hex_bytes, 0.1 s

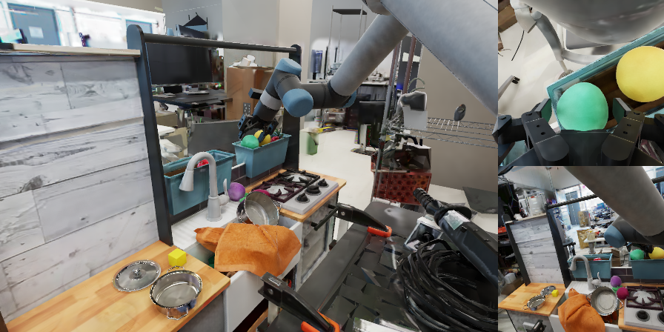R 7 249 994, -41 85 33, 86 23 46, 72. Camera 550, 0 34 94, 100 0 0

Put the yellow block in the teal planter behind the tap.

7FD8027BC7F28067FC356
